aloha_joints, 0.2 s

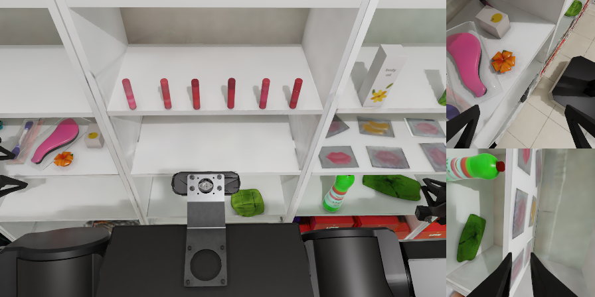R joints -18 109 82 -101 -5 -42 -19, 283 -556 60, 91 19 -38, 37 7 92, 21. L joints 40 -101 -53 88 64 -60 -12, 310 482 97, 45 -50 -74, -81 -58 -9, 99. Camera -144 -15 715, 65 -2 -76, -2 -100 1
[0.694, -1.754, -0.921, 1.535, 1.122, -1.045, -0.211, 0.99, -0.307, 1.910, 1.432, -1.758, -0.088, -0.741, -0.326, 0.21]

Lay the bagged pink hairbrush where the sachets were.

[0.660, -1.667, -0.959, 1.517, 1.259, -0.832, -0.228, 0.99, -0.307, 1.910, 1.432, -1.758, -0.088, -0.741, -0.326, 0.22]
